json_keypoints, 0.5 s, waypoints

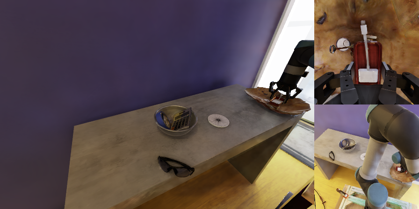R 371 -153 61, 0 0 -100, -99 -11 0, 47. Camera 120 759 452, 75 -39 -54, -47 -88 -2
{"arm": {"points": [371.2, -153.7, 181.2, 404.2, -149.4, 61.3, 338.1, -157.0, 61.2]}}

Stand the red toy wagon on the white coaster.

{"arm": {"points": [371.5, -153.8, 188.0, 384.7, -151.8, 68.0, 358.4, -154.9, 68.0]}}
